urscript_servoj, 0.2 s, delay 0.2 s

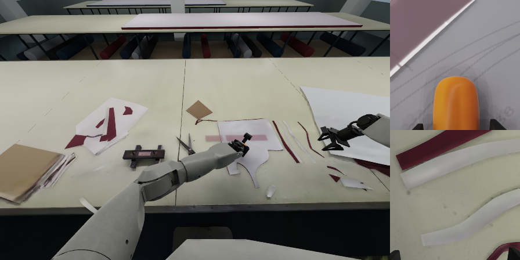R joints -58 -72 78 55 -16 9 70, 551 -682 145, 7 25 -96, 97 -25 1, 66. L joints 44 6 -79 -65 58 29 -17, 604 -258 27, 49 -50 -71, -71 -70 0, 41. Torso joints -147. Base. Head 0 51. Camera 158 60 772, 63 0 -78, 0 -100 0
servoj([-1.0156, -1.2539, 1.3631, 0.9563, -0.2739, 0.1580, 1.2242]) # right
rq_move(69) # right
servoj([0.7664, 0.0988, -1.3864, -1.1406, 1.0112, 0.5116, -0.3005]) # left
rq_move(140) # left
set_torso([-0.147])
set_base([0.000, 0.000, 0.0000])
set_head([0.0001, 0.8924])

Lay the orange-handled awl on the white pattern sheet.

rq_move(65) # right
servoj([0.7664, 0.1063, -1.3776, -1.1774, 1.0212, 0.5350, -0.3166]) # left
rq_move(135) # left
